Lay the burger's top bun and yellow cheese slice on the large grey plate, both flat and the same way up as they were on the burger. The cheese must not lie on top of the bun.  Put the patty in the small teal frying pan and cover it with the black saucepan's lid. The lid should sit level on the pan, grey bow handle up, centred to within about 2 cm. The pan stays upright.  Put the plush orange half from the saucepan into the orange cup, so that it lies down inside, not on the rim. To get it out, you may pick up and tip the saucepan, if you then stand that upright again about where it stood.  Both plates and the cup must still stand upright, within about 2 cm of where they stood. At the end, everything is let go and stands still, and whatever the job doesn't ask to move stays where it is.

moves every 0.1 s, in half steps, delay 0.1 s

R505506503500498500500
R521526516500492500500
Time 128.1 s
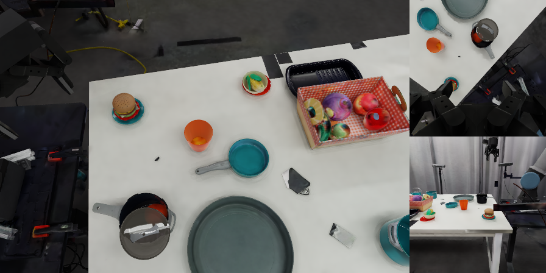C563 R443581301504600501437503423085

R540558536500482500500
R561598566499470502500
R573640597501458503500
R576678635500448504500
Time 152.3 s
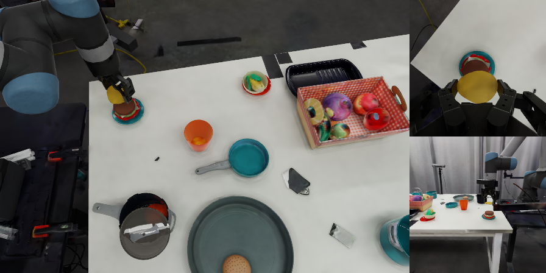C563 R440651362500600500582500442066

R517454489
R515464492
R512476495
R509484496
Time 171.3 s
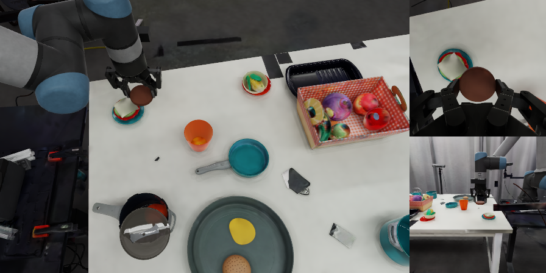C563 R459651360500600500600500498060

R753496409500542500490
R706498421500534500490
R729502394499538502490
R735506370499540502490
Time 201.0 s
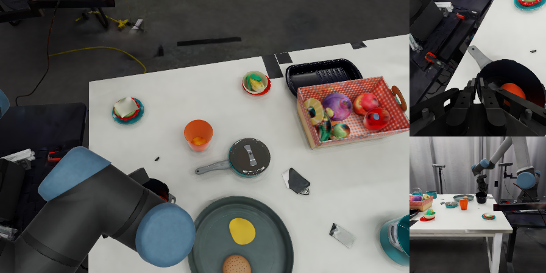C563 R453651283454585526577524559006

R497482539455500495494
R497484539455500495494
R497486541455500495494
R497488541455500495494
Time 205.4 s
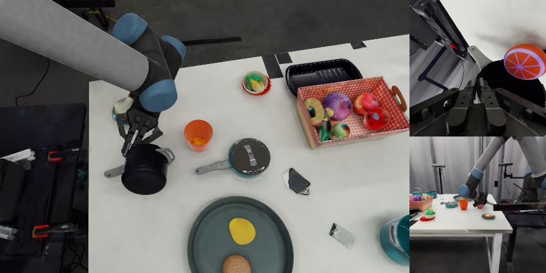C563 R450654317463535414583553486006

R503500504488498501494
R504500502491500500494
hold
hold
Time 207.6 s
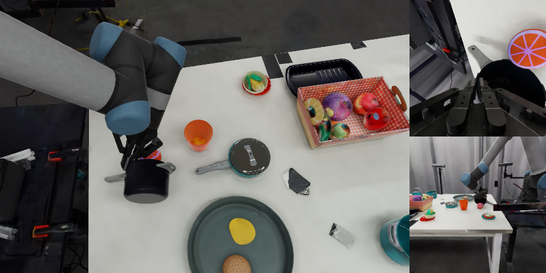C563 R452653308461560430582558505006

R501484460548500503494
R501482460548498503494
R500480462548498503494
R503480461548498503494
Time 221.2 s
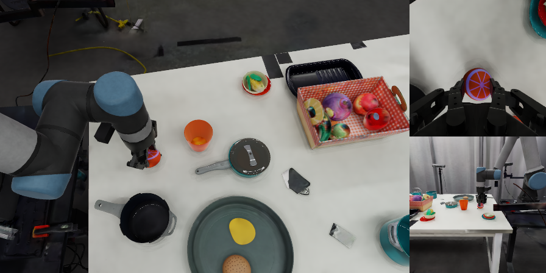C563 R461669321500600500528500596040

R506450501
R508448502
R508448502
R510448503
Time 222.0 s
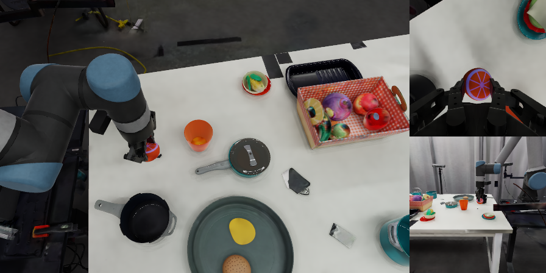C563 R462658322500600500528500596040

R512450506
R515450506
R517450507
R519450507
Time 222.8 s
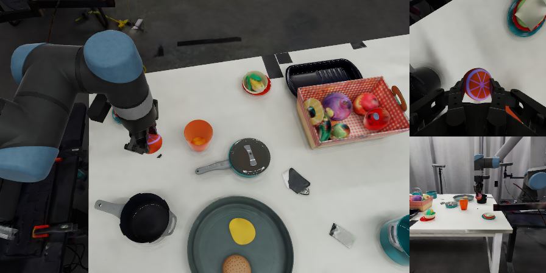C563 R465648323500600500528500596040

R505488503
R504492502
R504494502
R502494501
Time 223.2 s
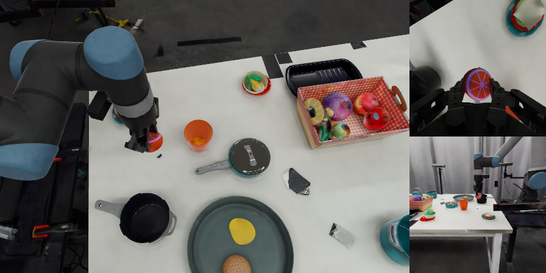C563 R466646323500600500528500596040

R502496501
hold
hold
hold
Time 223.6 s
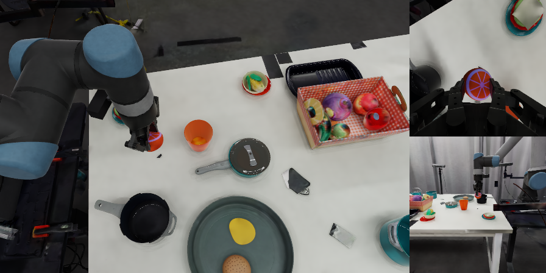C563 R466645323500600500528500596040

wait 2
R518500505500496500490
R562496519500490500490
R620494538500480500490
R667494560499472502490
R686498572499468502490
R663502567499472502490
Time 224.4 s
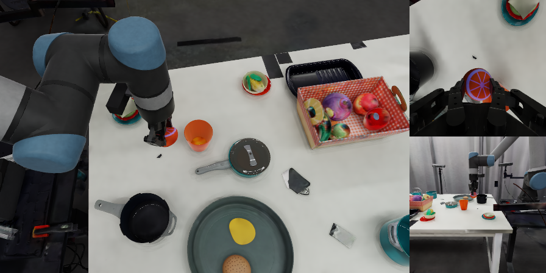C563 R478644327500600500521500598040

R616506550499478502490
R569508532500486500490
R536506517500492500490
R516506508
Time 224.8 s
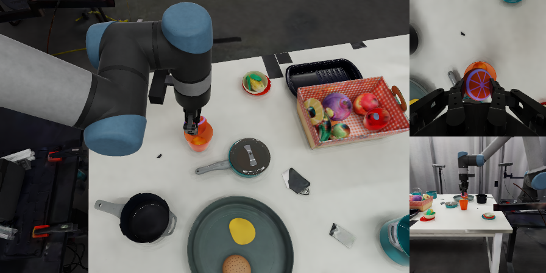C563 R494644334500600500512500599040

R507506504
R502506501
R500504500
hold
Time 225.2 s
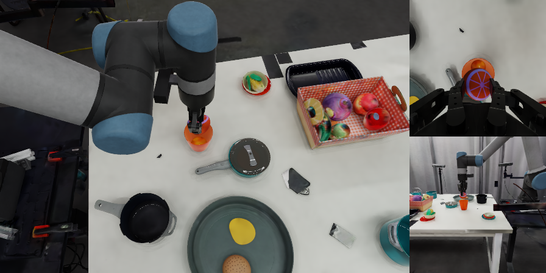C563 R496645334500600500510500599039

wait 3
R497510501
R496520503
R496530503
R496538503
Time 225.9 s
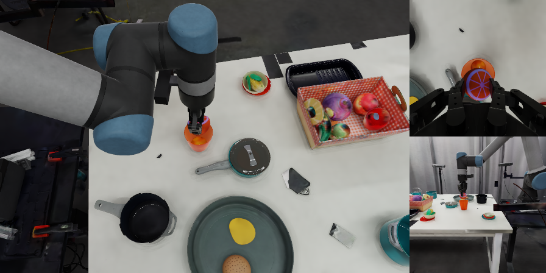C563 R496646334500600500510500599039

R496542503
R497544501
R497546501
R497546501
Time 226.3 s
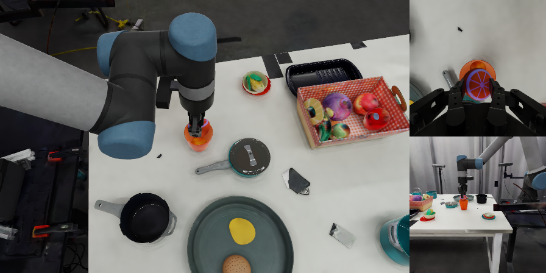C563 R496650335500600500510500600039

R497540501
R497532501
R497524501
R497518501
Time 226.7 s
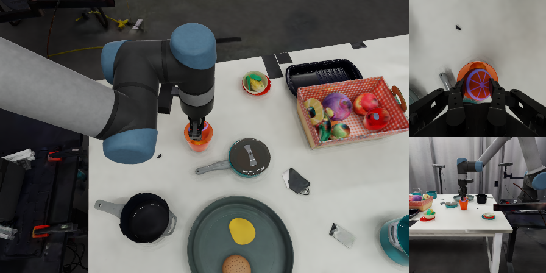C563 R496655335500600500510500600039

R497512501
R497508501
R497506501500502500514
R497504501500502500511
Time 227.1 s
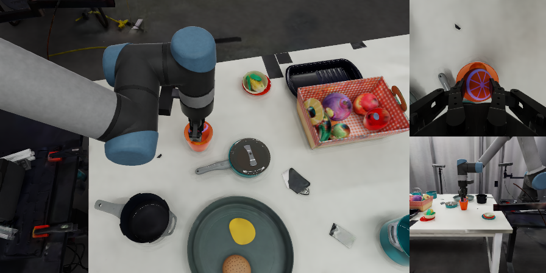C563 R496656335500600500510500600039

R497502501500500500511
R498502499500500500511
R498500499499500502509
hold
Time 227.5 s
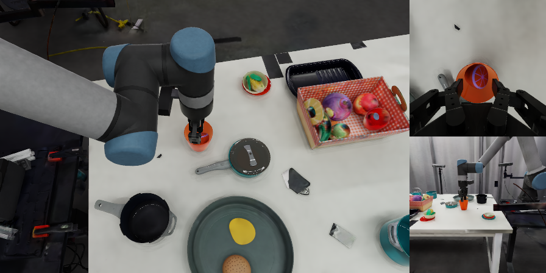C563 R495657335500600500510500599051

hold
hold
hold
hold
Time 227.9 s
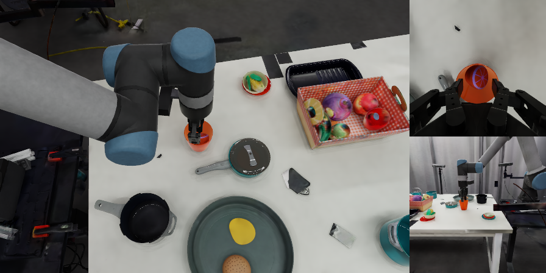C563 R495657335499600500510500599050

hold
hold
R502488501
R502476501
R500466500
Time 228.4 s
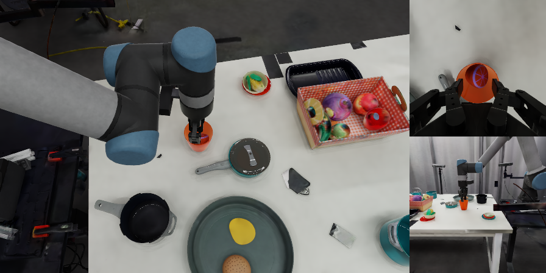C563 R495657335499600500510500599050

R500456500
R500450500501500498535
R500448500501500498535
R502446501501500498535
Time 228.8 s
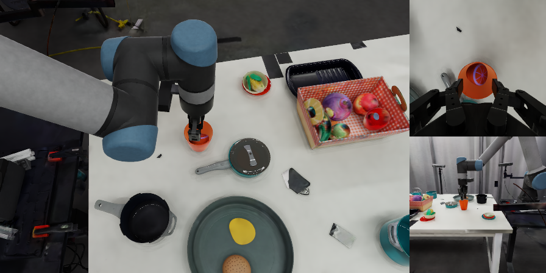C563 R495652335499600500510500599050

R502446501501500498535
R502446501501500498522
R502446501501500498507
R500458500
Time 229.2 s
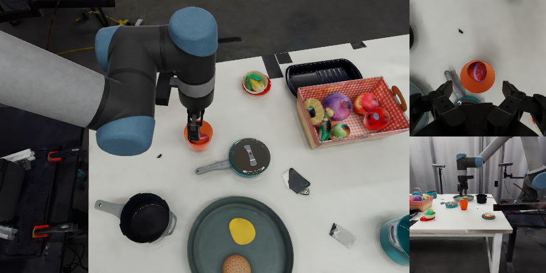C563 R495647335499600500510500599085

R500468500
R500480500
R502486501
R502492501
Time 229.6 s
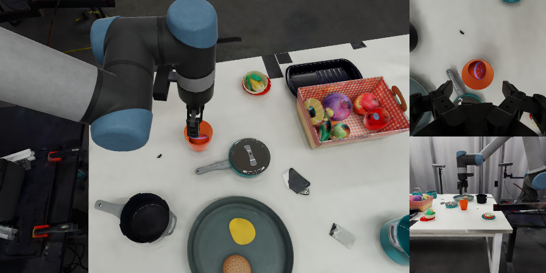C563 R495643335499600500510500599084

R502494501
R502494501
R500496500
hold
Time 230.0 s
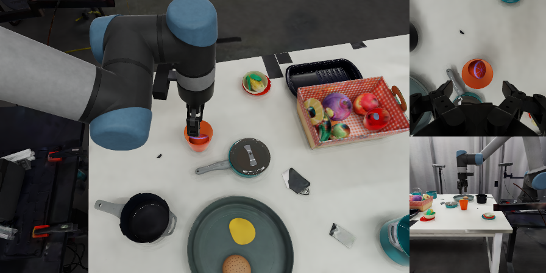C563 R495642335500600500510500599084

hold
hold
hold
hold
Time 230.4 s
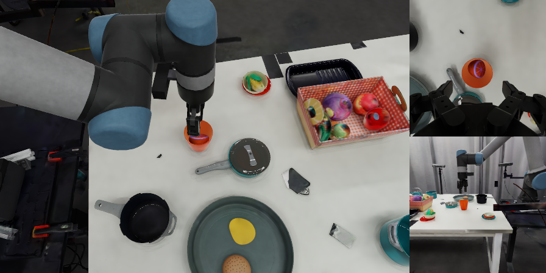C563 R495642335500600500510500599084

hold
hold
hold
hold
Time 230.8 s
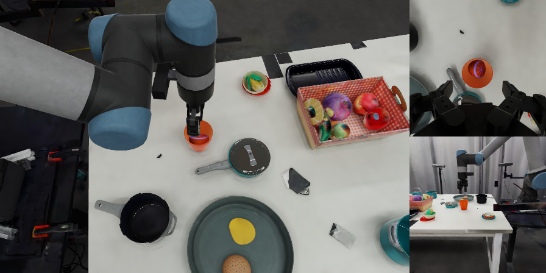C563 R495642335500600500510500599084

hold
hold
hold
hold
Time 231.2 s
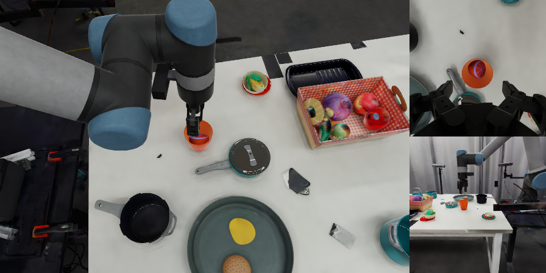C563 R495642335500600500510500599084

hold
hold
hold
hold
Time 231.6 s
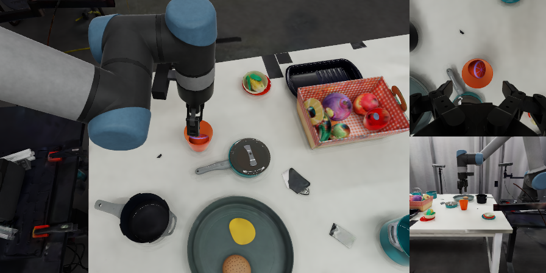C563 R495642335500600500510500599084

done
